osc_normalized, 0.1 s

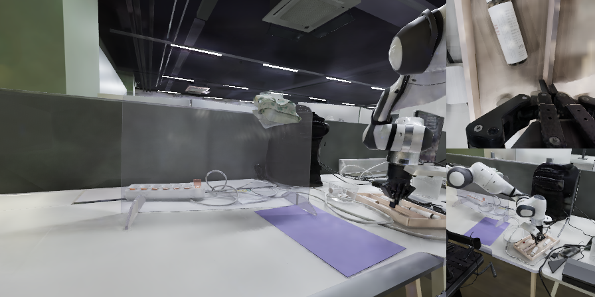R 423 -611 26, 1 0 -100, 36 93 1, 5. Camera 50 316 290, 91 -40 -10, -40 -92 5

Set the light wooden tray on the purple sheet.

[-0.013, -0.015, 0.063, 0.000, 0.000, 0.000, 0.99]
